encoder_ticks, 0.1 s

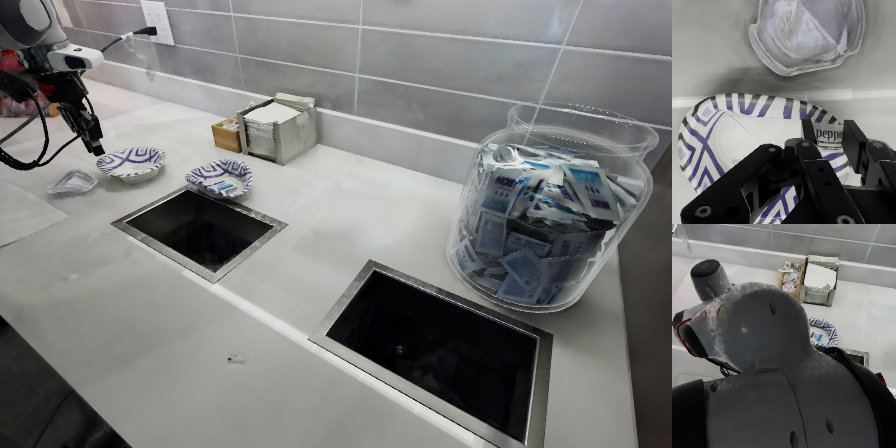R joints -20 19 51 -124 -25 137 47, 498 278 68, 5 -1 -100, 1 100 0, 27. Camera 233 -568 395, 66 45 -60, 57 -82 2
1819,2268,2626,641,1761,3605,2586,27

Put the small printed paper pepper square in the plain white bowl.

1818,2284,2595,696,1793,3558,2625,0
